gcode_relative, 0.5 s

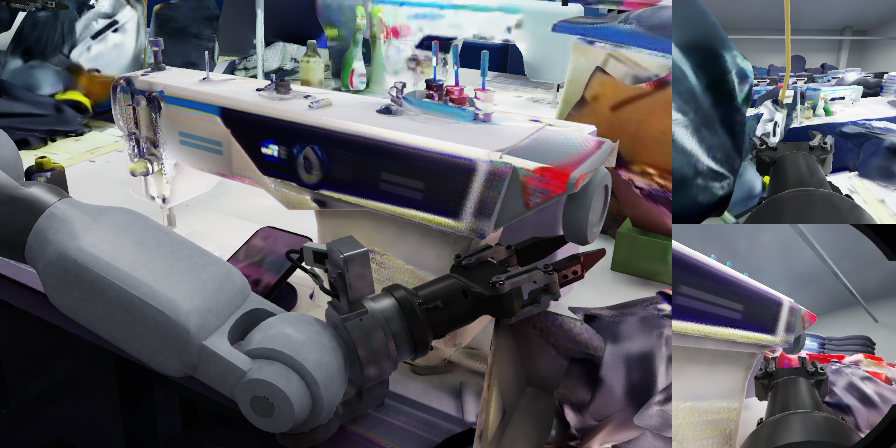R 354 -942 122, 80 -55 23, -59 -80 14, 49. L 655 205 226, 95 -14 -28, -15 -99 0, 90. Camera -294 -1108 419, 76 51 -40, 56 -83 0

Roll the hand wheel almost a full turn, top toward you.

T1 G91 G1 X-11.5 Y-1.8 Z5.7 A-0.4 B-0.8 C0.3 S45.1
